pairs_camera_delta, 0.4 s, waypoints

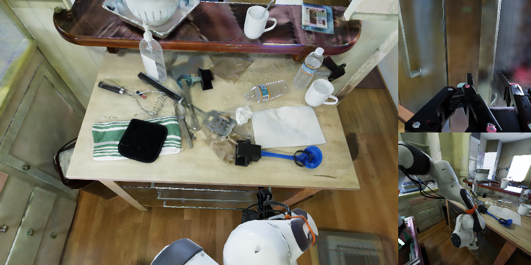R 250 245 928, 2 -47 88, 3 -88 -47, 40. Camera 802, 1 -46 -89

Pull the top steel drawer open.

position x=-1 y=+13 z=-6 rotation rx=-0.3 ry=+0.1 rz=-0.1 grip=-40
